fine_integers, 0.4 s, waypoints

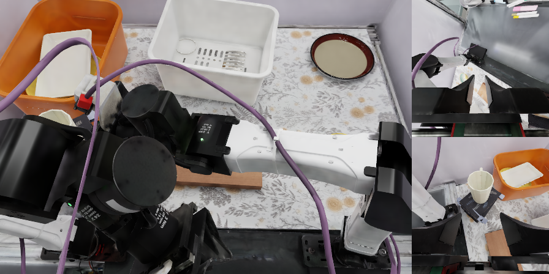R 157 224 265, 27 91 -31, 96 -29 0, 91. L -69 4 361, -46 -66 -59, -36 75 -56, 26. Camera -118 8 775, 48 2 -88, 3 -100 -1
15720,22389,26529,-16800,-12546,-12194,9132,-6899,409,36073,2388,-23658,9195,2571

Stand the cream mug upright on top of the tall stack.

15680,22329,25608,-17043,-12685,-11951,9200,-6894,403,36057,2375,-23658,9207,2614
